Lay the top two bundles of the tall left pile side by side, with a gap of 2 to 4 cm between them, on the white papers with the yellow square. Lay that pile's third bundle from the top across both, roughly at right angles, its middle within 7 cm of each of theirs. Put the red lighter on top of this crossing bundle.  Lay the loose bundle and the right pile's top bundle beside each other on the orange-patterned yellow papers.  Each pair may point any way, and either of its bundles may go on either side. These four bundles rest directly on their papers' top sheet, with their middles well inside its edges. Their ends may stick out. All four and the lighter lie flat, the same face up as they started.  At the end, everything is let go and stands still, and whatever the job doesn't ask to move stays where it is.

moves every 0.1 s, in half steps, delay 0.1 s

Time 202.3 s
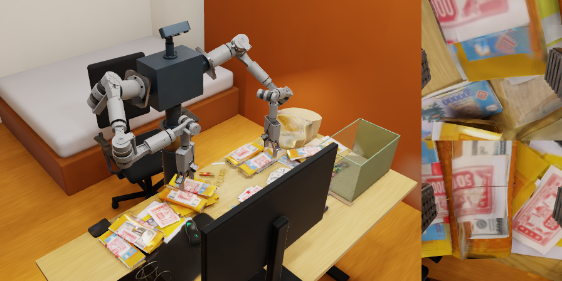C534 R470792589500600500458500409079e420714537 L576810676503600504463498593080e596754736

L598496507492512501500e518490554
L595494513492512499500e517490550
L597492517492512497500e515490548
L597492519492512497500e513488546
L590490522494510497500e511488542
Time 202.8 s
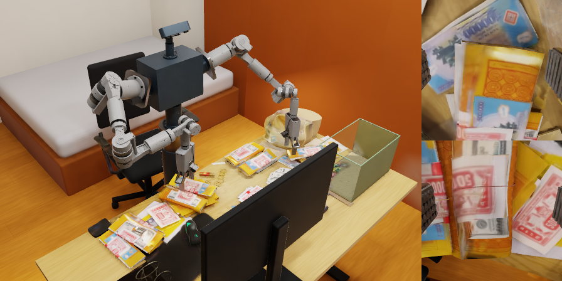C534 R470792589500600500458500409079e420714537 L601809678503600495476505597080e600752749

L584488525494510495500e510488537
L576488523494508495500e508490535
L564490523496506496500e507490529
L550490520496506496500e504492523
L535494514498504496500e502494516
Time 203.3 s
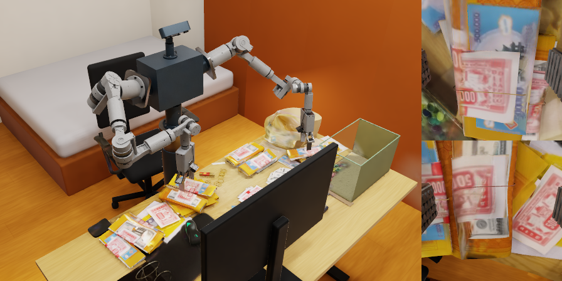C534 R470792589500600500458500409079e420714537 L621806684507599490485510598080e602749758

L521496508e501496510
L508498503e502498504
hold
hold
hold
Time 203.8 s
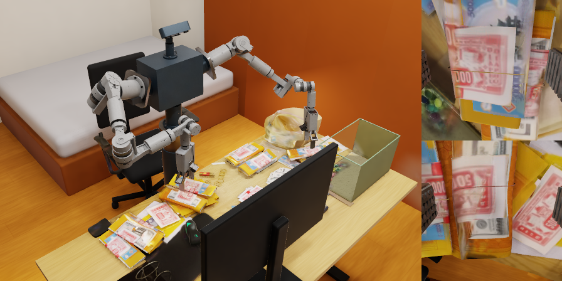C534 R470792589500600500458500409079e420714537 L625805685508599490487511598080e603748760

hold
L500512500
L500524500
L498528502500500502500
L498518502
L500518500
L500526498
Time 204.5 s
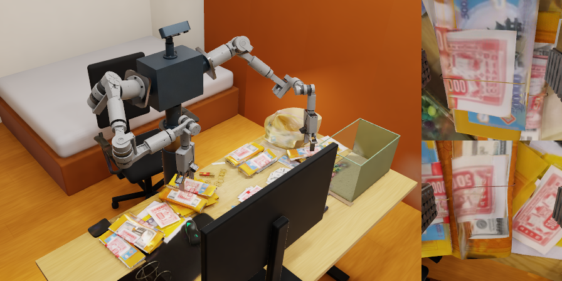C534 R470792589500600500458500409079e420714537 L625810685508599489486512598080e601750761

L500530498
L500528498
L500518498
L500510500
L500510500
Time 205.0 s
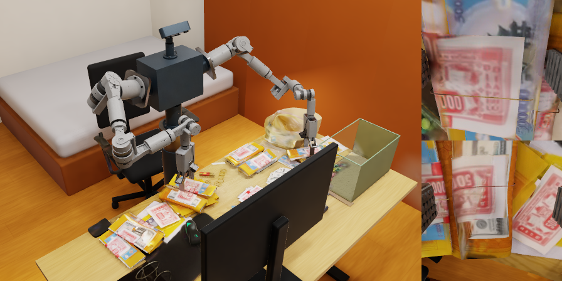C534 R470792589500600500458500409079e420714537 L626816684507599489486512598080e600752761

L500506500502500500495
L498502500502500500495
L500502500500500500495
L500500500500500500490
L500500500500500500490
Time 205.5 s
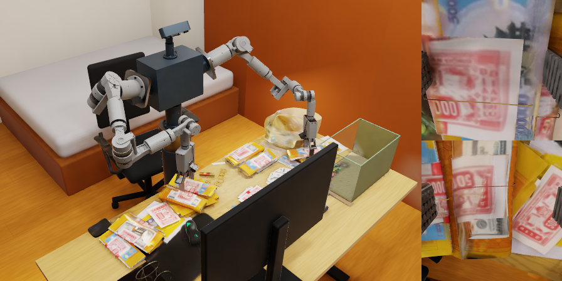C534 R470792589500600500458500409079e420714537 L626817685507599490486511598073e600752760

L500500500500500500490
L500500500500500500490
L500500500500500500495
L500500500500500500495
L498480502500500500495
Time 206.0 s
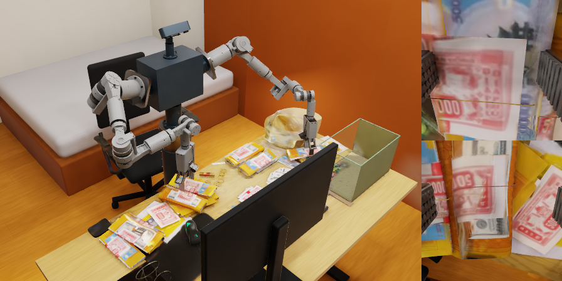C534 R470792589500600500458500409079e420714537 L626817685507599490486511598066e600752760

L498460504500500500505
L464446496500516500500
L431442490502532500500
L456468493502522500500
L490490497
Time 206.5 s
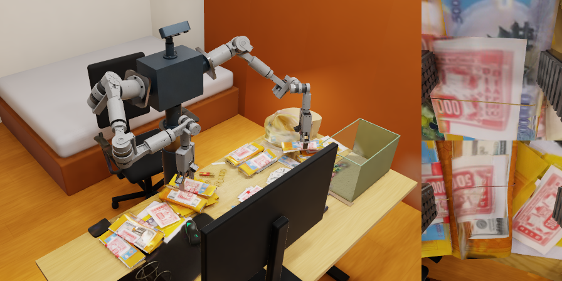C534 R470792589500600500458500409079e420714537 L617807684505599491499509600066e602750759

hold
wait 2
L481502490502506500500e499502488
L425504468504522502500e494510465
L359506448504542504500e487516438
L314504449506558505500e481518417
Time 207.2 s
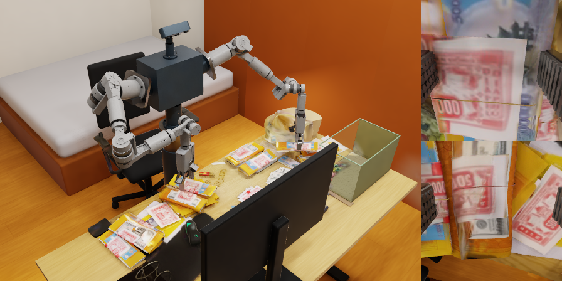C534 R470792589500600500458500409079e420714537 L605807680503600492512507599066e601751753

L291500463508570503500e475518401
L299496484508572501500e471512398
L326492505506568499500e470508406
L371492516504554496500e472504424
L426496512502532498500e481502454
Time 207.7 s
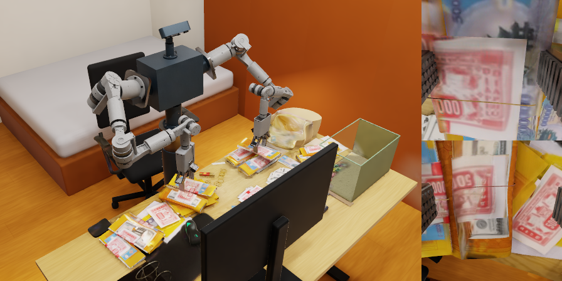C534 R470792589500600500458500409079e420714537 L556806675499600499566502575066e595754731

L473498503500514498500e494500481
L496498502
L500500500
hold
hold
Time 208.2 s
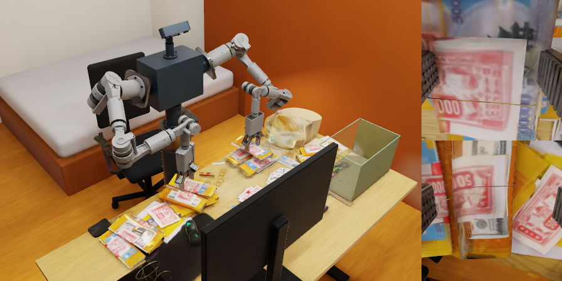C534 R470792589500600500458500409079e420714537 L550806677500600499573500568066e593754726

L500508500
L500520500
L500526500
L500528502
L500524502e484522516
L500516502e482522514
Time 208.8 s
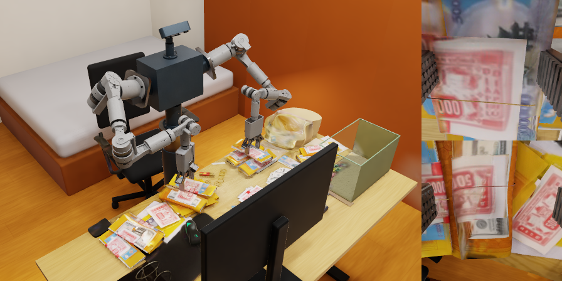C534 R470792589500600500458500409079e420714537 L550811676501600499574500568066e592756728

L496512502
L498506502500500502515
L500502502500500500515
L500502500500500500513
L500500500500500500505
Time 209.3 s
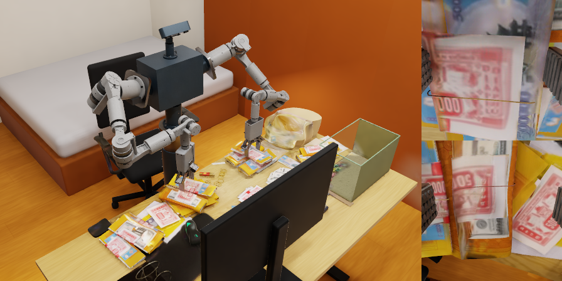C534 R470792589500600500458500409079e420714537 L550813676500600499574501568078e590758730

hold
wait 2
L500476500
L500450500
L466440480500484500500
L435440467500466500500e432518408
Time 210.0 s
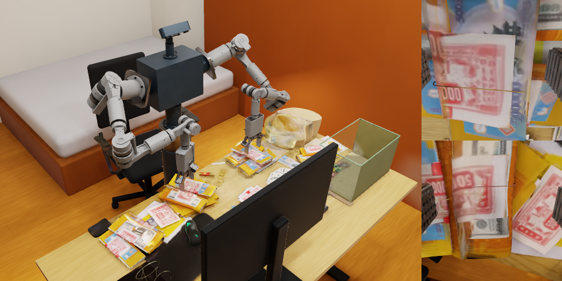C534 R470792589500600500458500409079e420714537 L549807677501600500571499570080e589758726

L418440459498466502500e414518402
L418442461498466502500
L452466477498482502500
L483488490
hold
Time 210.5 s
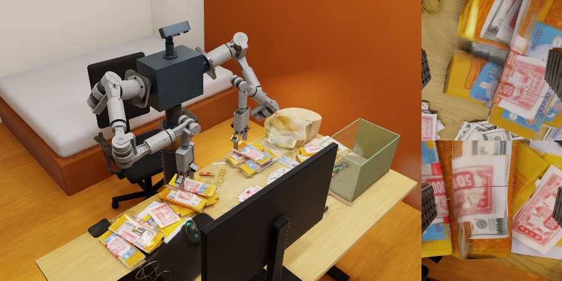C534 R470792589500600500458500409079e420714537 L533794669499600499551501586080e573759705

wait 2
L487504494500498500500e495498491
L450512476502492502500e485488470
L404524455504486504500e470476444
L375534446504482504500e456464427
L363544445504476500500e445456419
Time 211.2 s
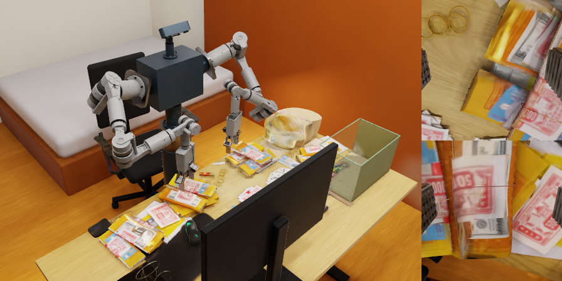C534 R470792589500600500458500409079e420714537 L519798662496600501543501590080e569756698

L367552447502472496500e437450419
L386554453499472494500e437450429
L412552460497474494500e442454441
L437544467497478494500e453460456
L466528478499486494500e469476472
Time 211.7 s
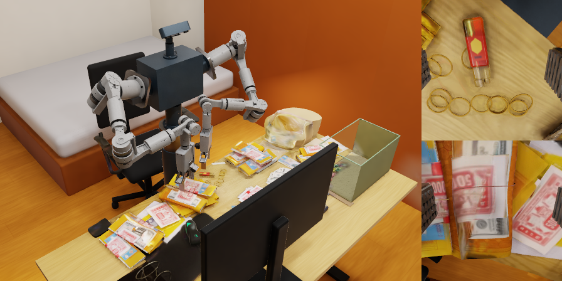C534 R470792589500600500458500409079e420714537 L488812650498600500518500598080e555745680

L491510491e487490491
hold
hold
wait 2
L502512498498494500495
L506522497498488500495
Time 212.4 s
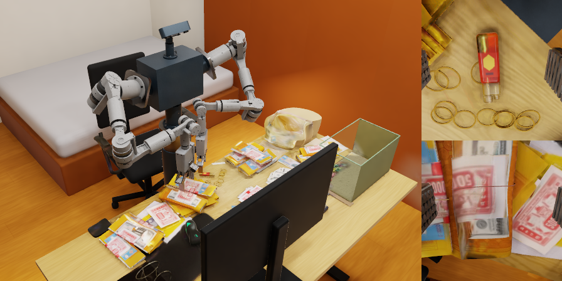C534 R470792589500600500458500409079e420714537 L485815647500600500513500599079e551742677

L506526501502492500495
L502524500502498500494e511484493
L500522500500500500494e511476487
L506522501498500498495
L502516500500500500494
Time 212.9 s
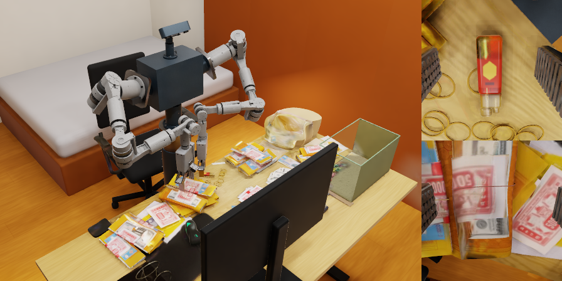C534 R470792589500600500458500409079e420714537 L486821647500600500508500600067e552741677

L502512500500500500494
L500508500500500500495e505486492
L500502500500500500494e503484490
L504498496500500498494
L502500500500500500495
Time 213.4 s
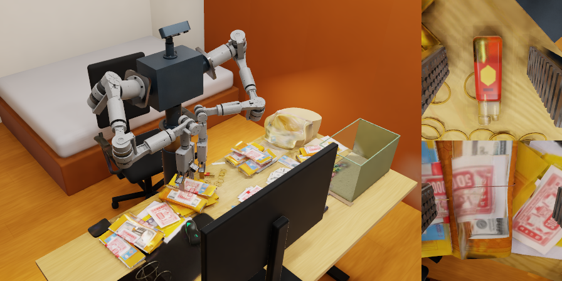C534 R470792589500600500458500409079e420714537 L486823648500600500508500600056e553740677

L500500500500500500494
L500500500500500500494
L500500498500500500495
L500500502500500500494
L500500500500500500494
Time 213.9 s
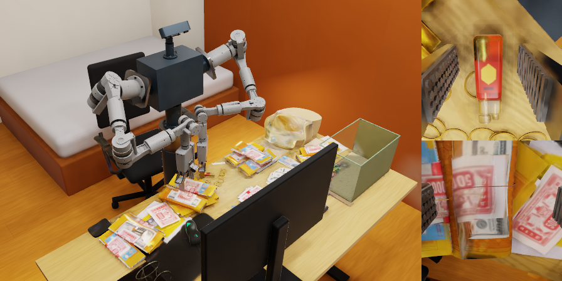C534 R470792589500600500458500409079e420714537 L486823647500600500508500600045e553740677

L500500500500500500495
L500500500500500500494
L500500500500500500494
L500500500500500500495
L500500500500500500494
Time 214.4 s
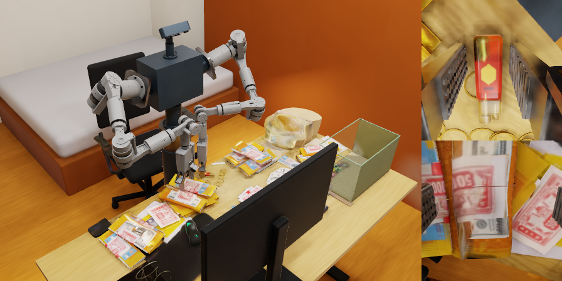C534 R470792589500600500458500409079e420714537 L486823647500600500508500600032e553740677

L500500500500500500494
L500500500500500500494
L500500500500500500494
L500500500500500500494
L500500500500500500494
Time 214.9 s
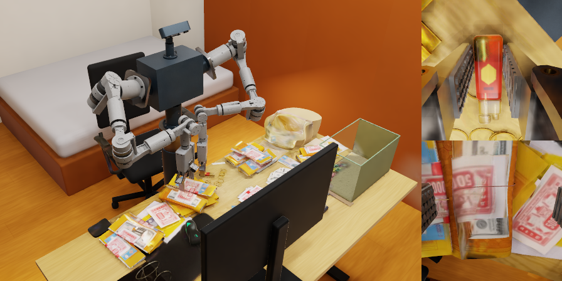C534 R470792589500600500458500409079e420714537 L486823647500600500508500600022e553740677

L500500500500500500494
L500500500500500500495
L500500500500500500495
L500480500500500500507
L500460500
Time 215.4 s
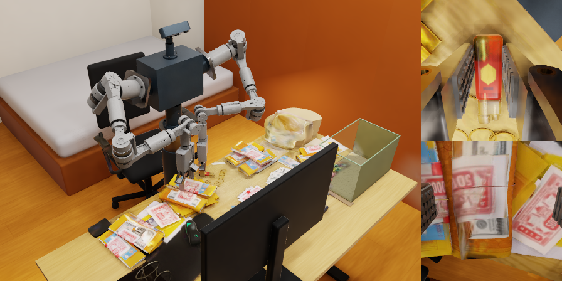C534 R470792589500600500458500409079e420714537 L486823648500600500508500600020e554739676

L531448513
L563444529500498500500e574460504
L542466519e550468502
L512490503
hold
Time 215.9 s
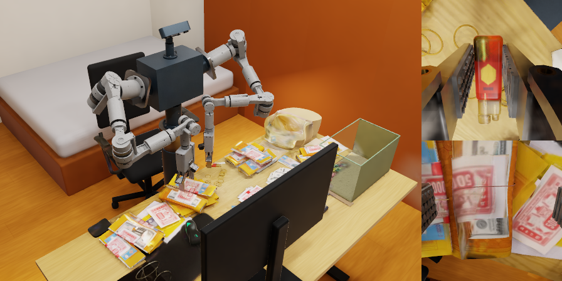C534 R470792589500600500458500409079e420714537 L494812651500600500507500600020e562733676

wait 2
L500498500498502502500e502506504
L502488502498506502500e505520513
L507476507498510504500e506536523
L513466506495512506500e508552537
L528460505493512505500e509566547
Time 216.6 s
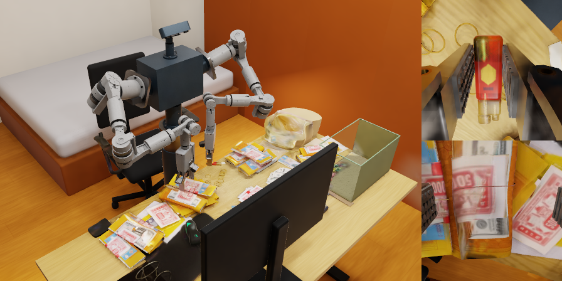C534 R470792589500600500458500409079e420714537 L496808652499600498513502599021e563739680

L544456507493508507500e508572559
L565458513493504505500e504578569
L586466522494498503500e500580576
L605476534498494502500e497576582
L613486549502488500500e493568582
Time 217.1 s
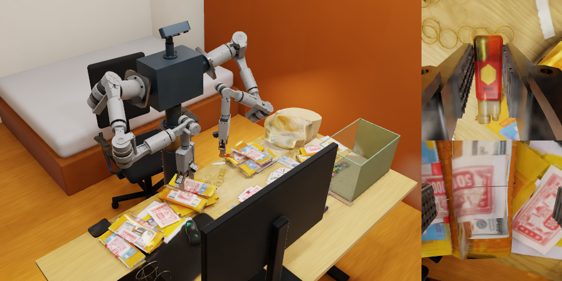C534 R470792589500600500458500409079e420714537 L514798655497600492518508598021e564757696

L613496567504484496500e489560579
L604504576508484499500e486552575
L584508576510484499500e487542565
L559508563508488499500e489528549
L536506542504492500500e492518531
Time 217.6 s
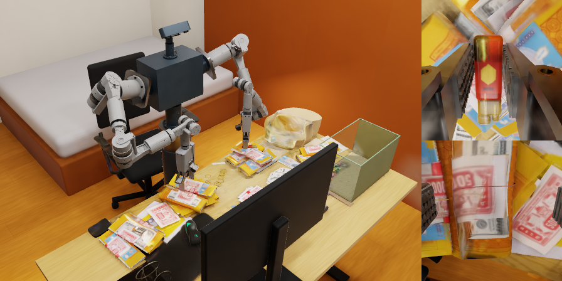C534 R470792589500600500458500409079e420714537 L541797673500600498506502600021e561770714

L512502515e496508514
L504500504
hold
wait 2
L502510500
L502520500
